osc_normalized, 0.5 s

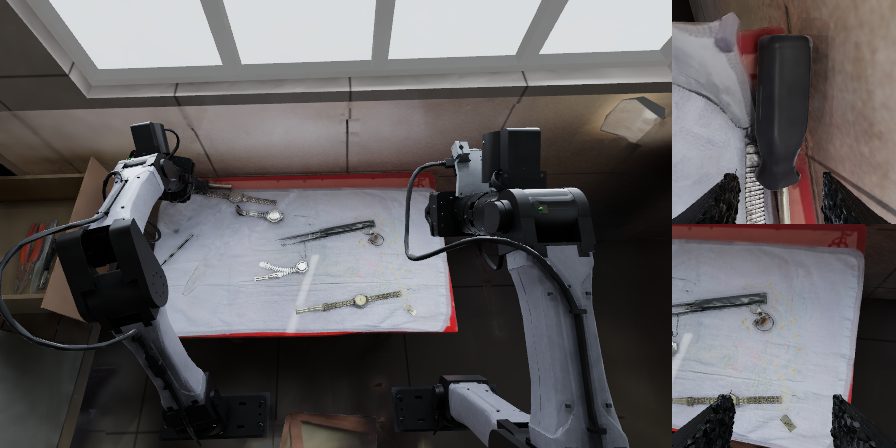R 295 -205 275, 49 17 -86, 8 -99 -15, 49. L 516 344 71, 49 12 -86, 86 -19 47, 43. Camera 7 -25 821, 45 0 -89, -3 -100 -2

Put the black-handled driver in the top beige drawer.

[0.000, 0.000, 0.000, 0.000, 0.000, 0.000, -0.06, 0.052, 0.006, -0.072, -0.002, 0.010, -0.046, 0.08]
